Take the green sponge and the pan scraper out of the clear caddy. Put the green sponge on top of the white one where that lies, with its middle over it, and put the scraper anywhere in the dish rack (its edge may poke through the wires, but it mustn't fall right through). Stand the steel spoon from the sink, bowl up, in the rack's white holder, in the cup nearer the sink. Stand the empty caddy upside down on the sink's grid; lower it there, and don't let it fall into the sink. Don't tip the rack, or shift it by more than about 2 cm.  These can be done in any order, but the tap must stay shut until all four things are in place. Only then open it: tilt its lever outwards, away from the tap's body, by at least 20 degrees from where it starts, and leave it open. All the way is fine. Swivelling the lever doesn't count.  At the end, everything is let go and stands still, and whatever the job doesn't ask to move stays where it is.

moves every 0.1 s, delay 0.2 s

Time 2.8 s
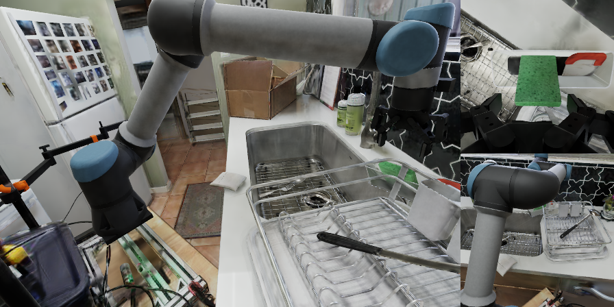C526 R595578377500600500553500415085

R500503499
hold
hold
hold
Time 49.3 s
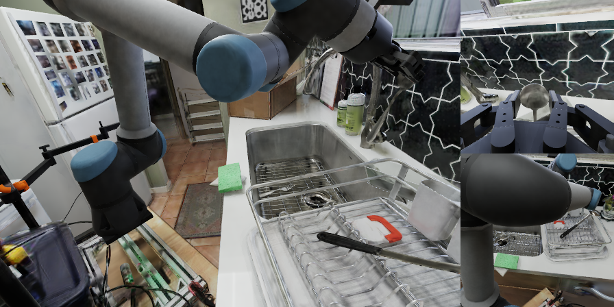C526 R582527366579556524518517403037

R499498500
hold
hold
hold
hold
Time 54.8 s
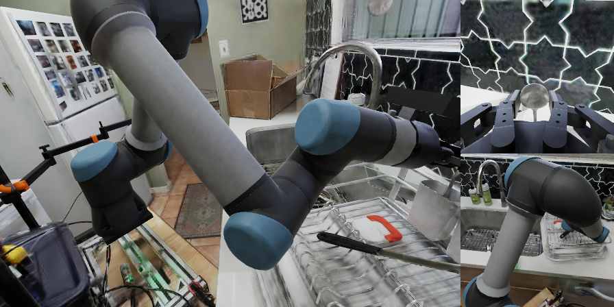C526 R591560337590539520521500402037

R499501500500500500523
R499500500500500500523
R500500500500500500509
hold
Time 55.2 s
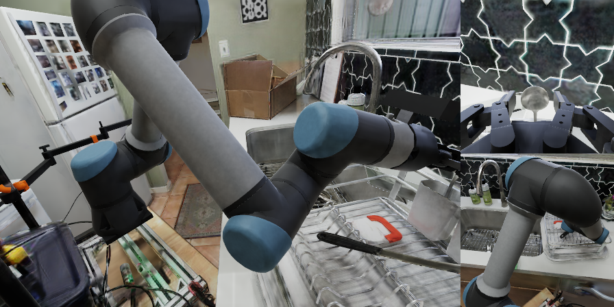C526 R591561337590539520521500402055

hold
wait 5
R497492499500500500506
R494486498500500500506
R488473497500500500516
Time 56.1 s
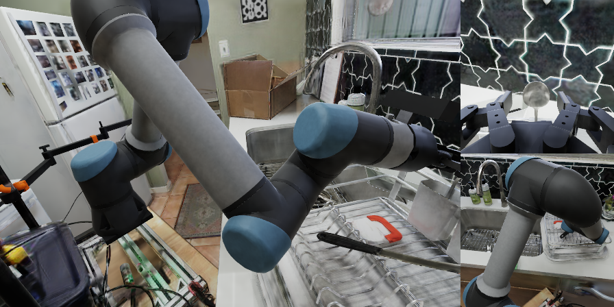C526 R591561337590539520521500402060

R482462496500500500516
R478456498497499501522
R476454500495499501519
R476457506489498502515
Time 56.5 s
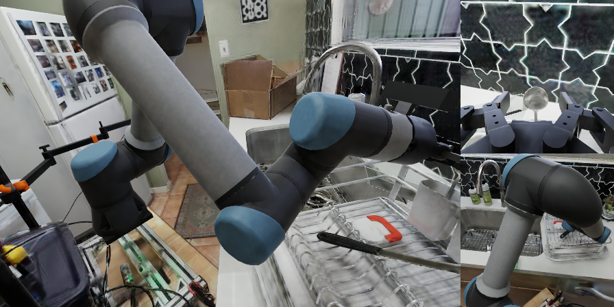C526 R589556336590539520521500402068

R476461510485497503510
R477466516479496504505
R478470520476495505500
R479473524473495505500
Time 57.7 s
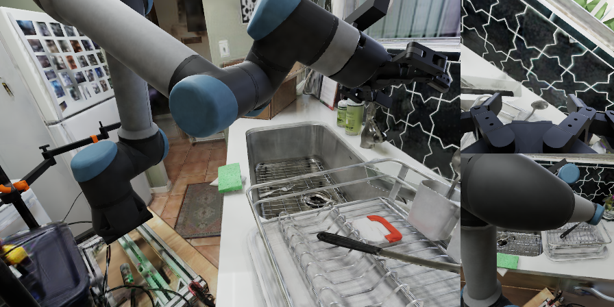C526 R575533348583555503534453418085

R480477528469494507500
R480476528469494506500
R480476528469494506500
R484482522477495505500
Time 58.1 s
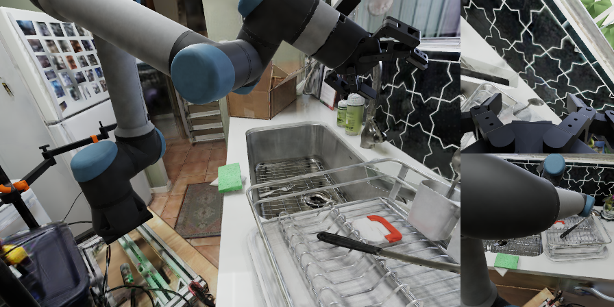C526 R570528355580559492541436435085

R488487515484496503500
R492493509491498502500
R495496505495499501500
R497498503
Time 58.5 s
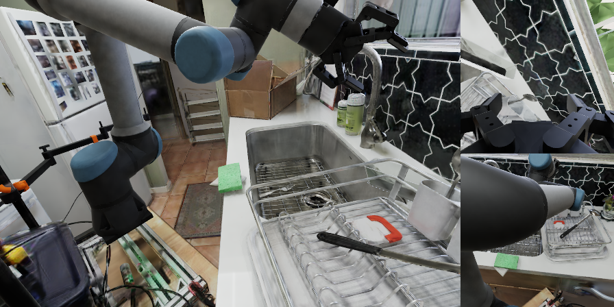C526 R567523360578560483546426451085

R498499502
R498499501
R499500501
hold
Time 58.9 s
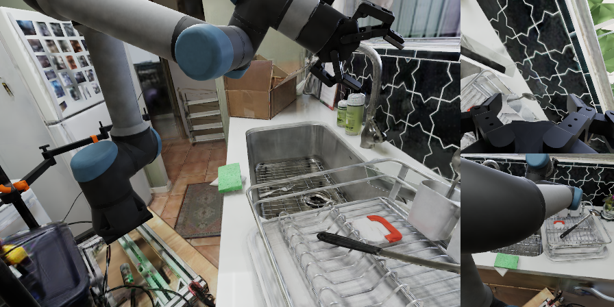C526 R566523361578560481547425453085

hold
R502502500499500500500
R507507500495498502500
R514515501489497504500
R523526503481495507500
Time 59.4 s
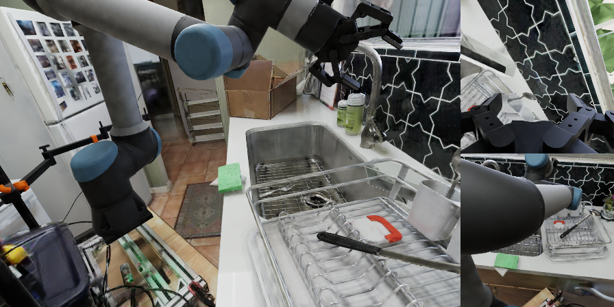C526 R566523361578560481547425454085

R531536506473493510500
R538545511465490512500
R543554517458488515500
R544561524453487518500
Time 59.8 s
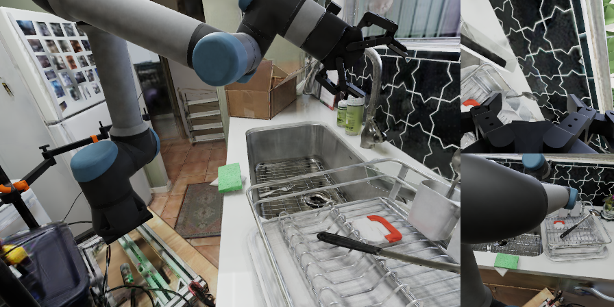C526 R570528362575561476553422466085

R543567532449486521500
R539571540447486523500
R533574548445486524500
R526574554445486525500
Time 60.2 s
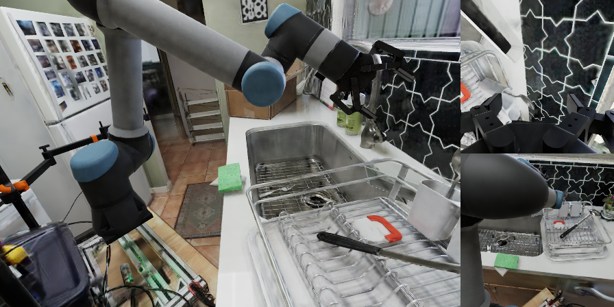C526 R580542367569560461566425502085

R517573559446487526500
R508570561449488526500
R499566561452490525500
R493560558457492522500
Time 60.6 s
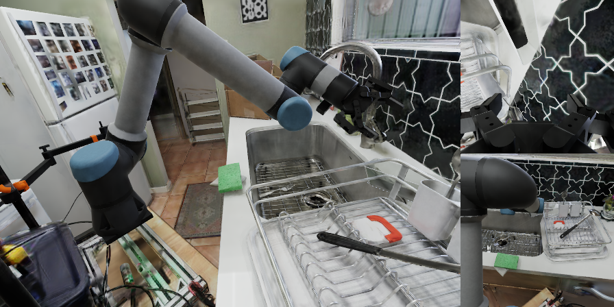C526 R587560379563552442577450539085

R489552553463494519500
R488542544470496516500
R490531533479497511500
R493520521486499507500
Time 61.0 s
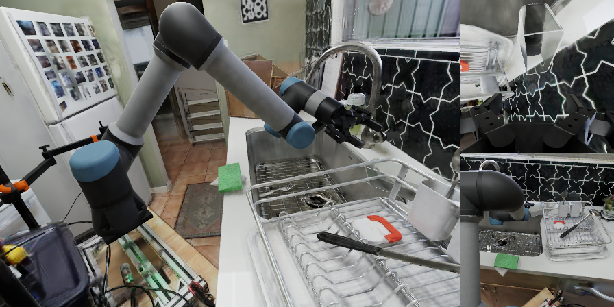C526 R586574393558541430580484558085

R496512512492499504500
R499507506496500502500
R500504503
R501503501
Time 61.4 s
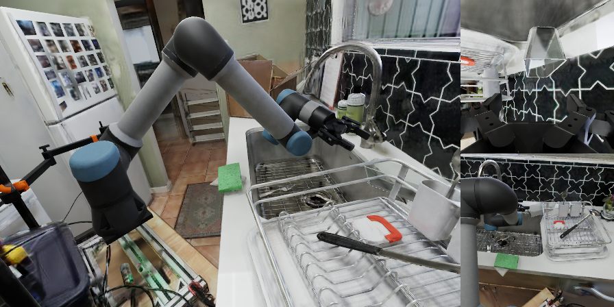C526 R583580399557535425580499560085

R501503501
R502503500
R501502500
hold
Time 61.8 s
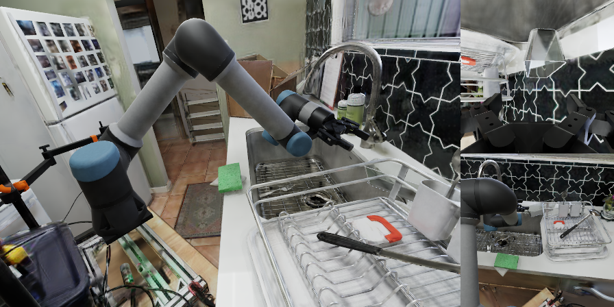C526 R583580399556534425580500560085

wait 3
R502504499498500498500
R503510499496501497500
R505515499495501496500
R506518498493502495500
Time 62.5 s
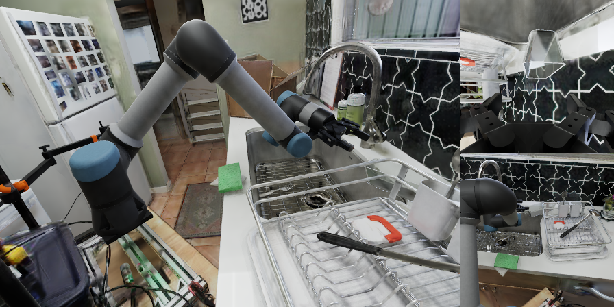C526 R584581399557534425580500560085

R506520498493502495500
R506520498492502495500
R506521499492502494500
R506521499492502494500
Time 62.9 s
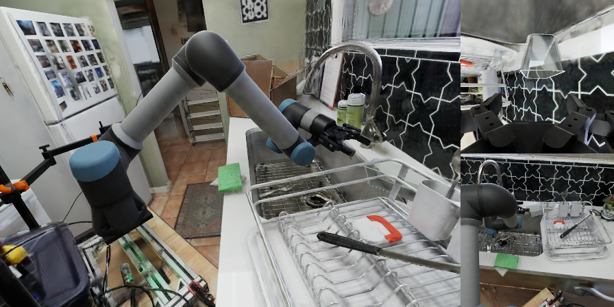C526 R585585399557528422581500559085

R506521499492502494500
R506522499492502494500
R505522498492502495500
R505522498492502495500
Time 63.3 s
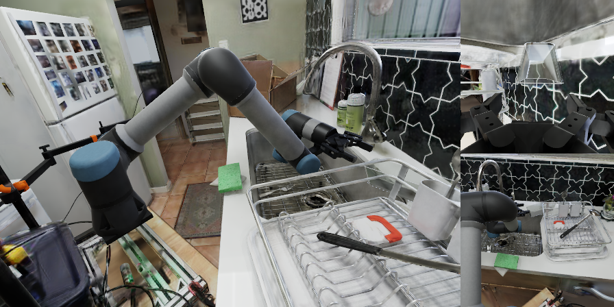C526 R587590398557520420582500558085

R505521498493502495500
R506520497493502495500
R507519496493502495500
R507517494494502495500
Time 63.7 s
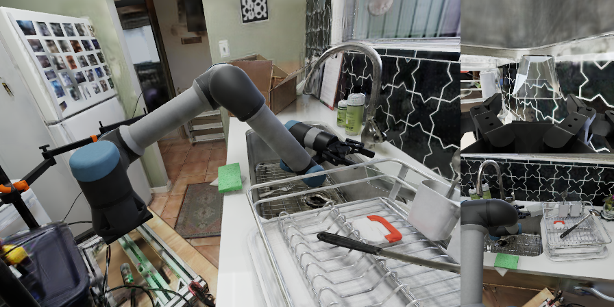C526 R588595398556512418583501556085

R508515491494502496500
R509513489495502496500
R510510486496501497500
R511508483497501498500
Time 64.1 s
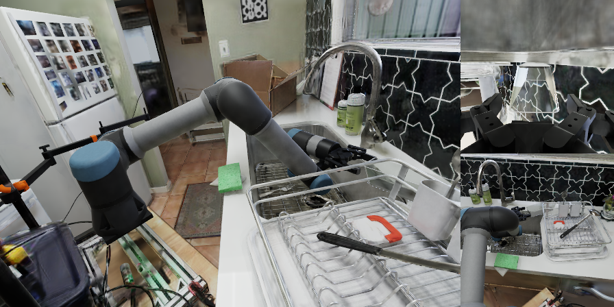C526 R590599397555505417583500555085

R511506482497500498500
R512505481
R511503482
R510502484
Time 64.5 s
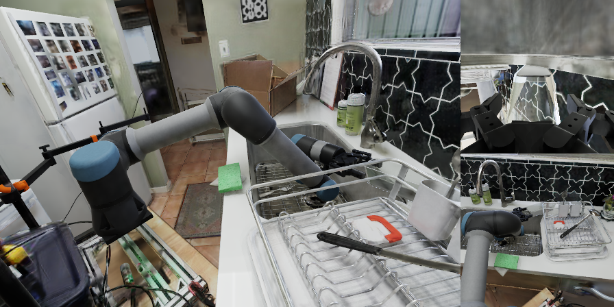C526 R593601393555502416584500555085

R507501488
R505501492
R503501495499500500460
R501501497500500500460
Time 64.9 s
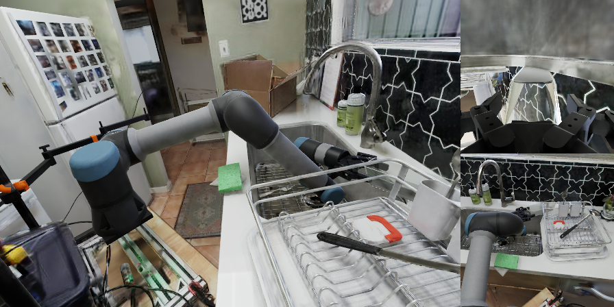C526 R595602390555501416584500555085

R501500498500500500460
hold
R500500499500500500460
R500500499500500500460
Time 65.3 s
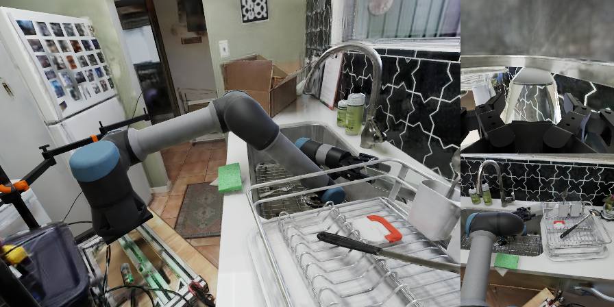C526 R596602389555500416584500555070

R500500500500500500460
R500500500500500500460
R500500500500500500460
hold
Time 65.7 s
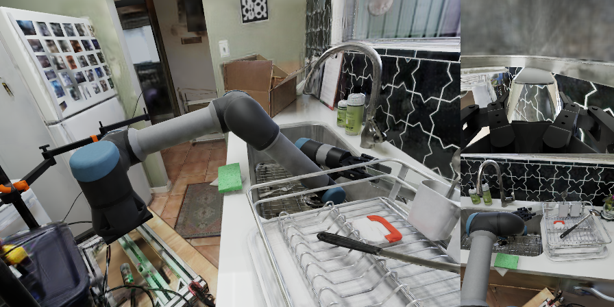C526 R596602389555500416584500555058

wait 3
R497493500
R495486500
R490473502500500501490
R486461504500499502490
R481454513501497506490
R477451521502494511490
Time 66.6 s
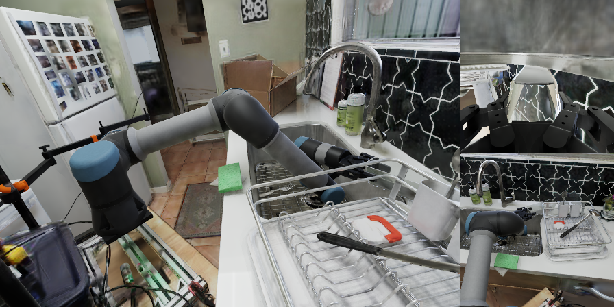C526 R595600389555501416584501555058

R473452531503491517490
R470454539503489521490
R468456544504487524490
R466457548504486526490
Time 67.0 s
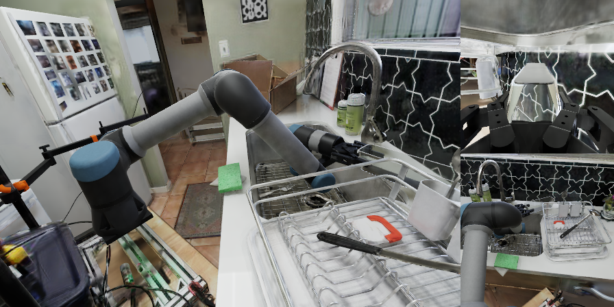C526 R590590393558506419581507558058

R465458549504486527490
R464458550505486527490
R464459550505486527490
R463459550505486528490
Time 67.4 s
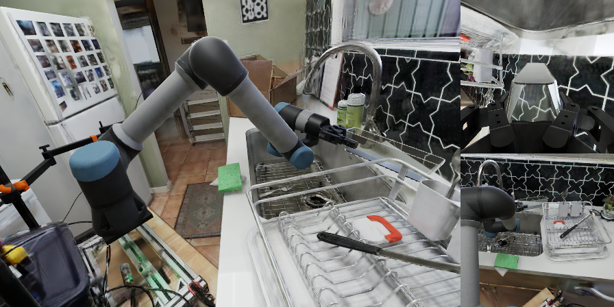C526 R583580404564522426571521567058

R466462546504486526490
R468465543504487524490
R473471534503490519490
R478476528503492515490
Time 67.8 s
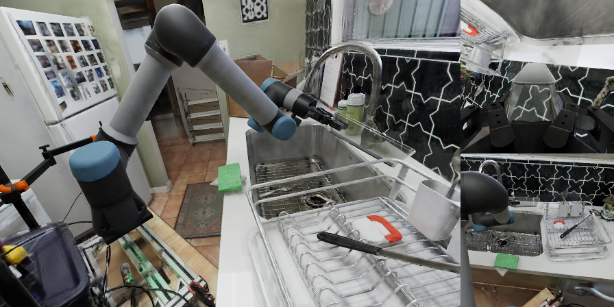C526 R575570415565540435556533576058

R485483519502495510490
R490488512501497506490
R494492507501498503490
R497494504
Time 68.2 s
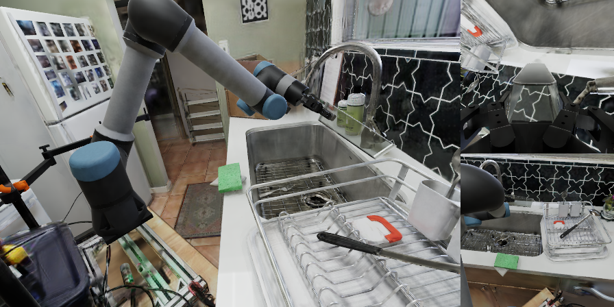C526 R570565422563550441546538580058

R498496502
R499496501
R499497501
R499498501
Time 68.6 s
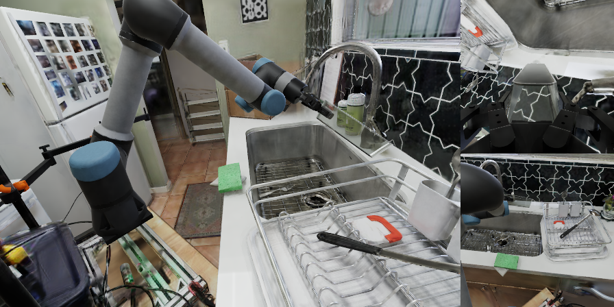C526 R569564423562552442544539581058

hold
hold
hold
hold
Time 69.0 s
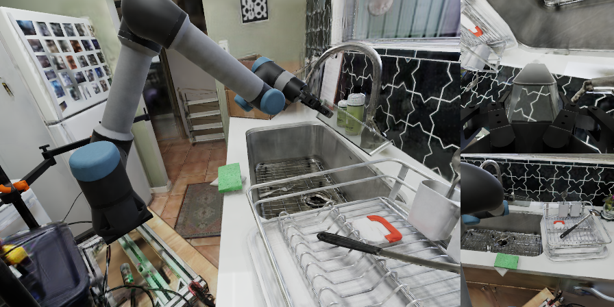C526 R569563424563552442544538581057

hold
R500503499499500501490
R500510500496499505490
R500521500492498511490
R500536501487496519490
R499550501482494527490
R496563501477492535490
R493574501473490542490
R488582500470487548490
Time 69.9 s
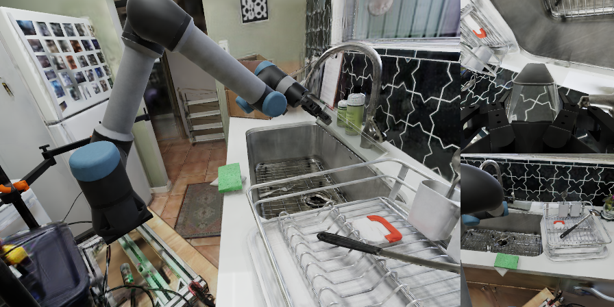C526 R569571424557555439535551578058

R484587498468485554490
R479590497466483559490
R475590495465482562490
R471588494465481565490
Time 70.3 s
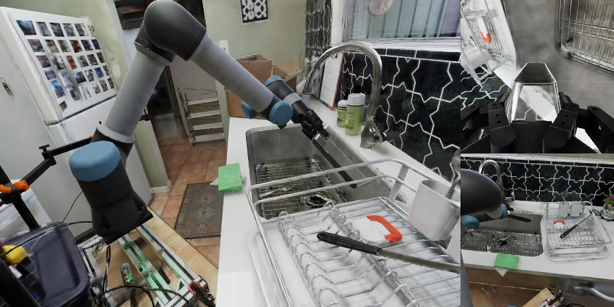C526 R566589424542558430503576565058

R468584493465480566490
R466578492466480567490
R466572491468481566490
R466565491470482565490
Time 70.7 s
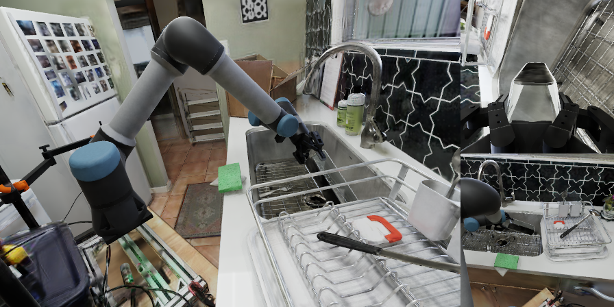C526 R559610423523554419452579539058

R468557491473483562490
R471550492475484557490
R474543493478486551490
R478535494482488544490
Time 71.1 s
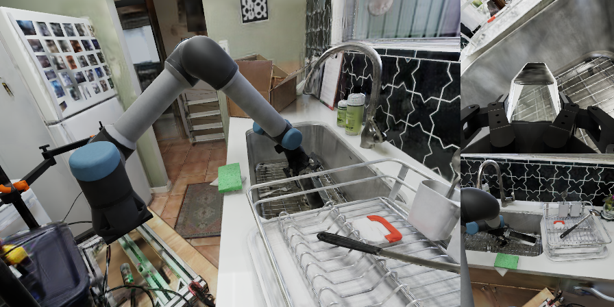C526 R551626421510541409413548512058

R482528495485491536490
R487520497489494526490
R492514498493496517490
R496509499496498510490
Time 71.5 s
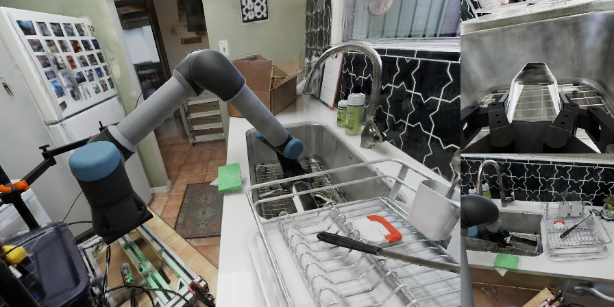C526 R545634419506530405401512497058

R498506499498499505490
R500504500499499503490
R500503500
R500502500
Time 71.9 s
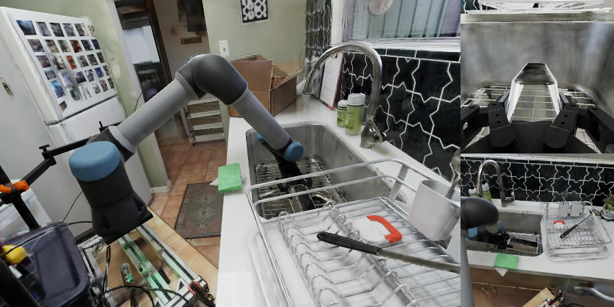C526 R544637419506526404400501494057

hold
hold
hold
hold
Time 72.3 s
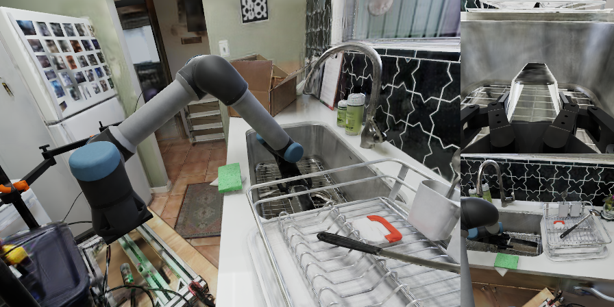C526 R544637419506526404400499494057

hold
R500505500
R500510500
R500515501499501500490
R500519501
R500520501
R500521502
